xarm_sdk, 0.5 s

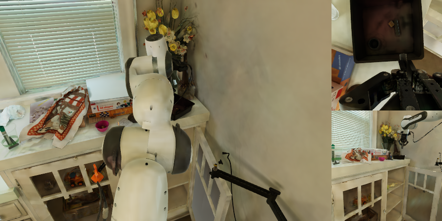R 631 -532 156, 16 -29 -94, -99 -9 -14, 9. Camera -123 -2 718, 67 -46 -58, -57 -82 0
arm.set_servo_cartesian([631.0, -532.3, 155.9, -171.7, -17.7, -87.3])
arm.set_gripper_position(89)

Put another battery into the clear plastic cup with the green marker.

arm.set_servo_cartesian([740.9, -384.7, 155.6, -162.5, -8.7, -93.9])
arm.set_gripper_position(2)
